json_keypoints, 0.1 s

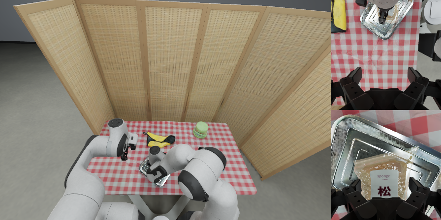R 339 77 34, 1 1 -100, -20 -98 -1, 85. L 334 259 316, 2 0 -100, -100 -2 -2, 85. Camera -46 21 1127, 70 0 -71, 4 -100 4
{"right": {"points": [338.3, 76.4, 154.1, 349.9, 128.3, 34.5, 328.6, 25.7, 33.8]}, "left": {"points": [331.5, 258.2, 436.3, 281.3, 257.8, 315.3, 386.2, 259.7, 317.3]}}

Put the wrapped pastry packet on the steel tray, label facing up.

{"right": {"points": [337.7, 75.4, 183.6, 348.9, 127.2, 63.9, 327.2, 24.7, 63.4]}}
